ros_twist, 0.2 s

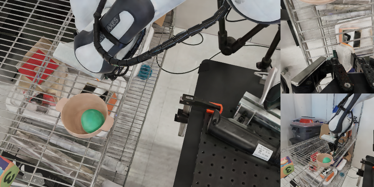R 611 -161 13, 0 0 -100, 98 -18 0, 30. Camera 342 326 852, 15 -47 -87, -95 -30 0

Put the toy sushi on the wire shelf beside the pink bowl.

twist: {linear: {x: -0.002, y: 0.004, z: 0.001}, angular: {x: -0.01, y: 0.01, z: 0.01}}
gripper: {position: 0.000}
